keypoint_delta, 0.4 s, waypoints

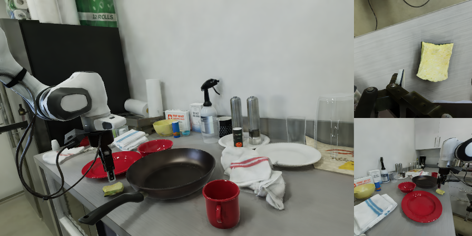R -268 307 643, 1 100 0, -46 1 89, 85. Camera 373, -3 21 98, 99 14 0

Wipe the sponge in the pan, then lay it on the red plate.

R502553501492500511503499490
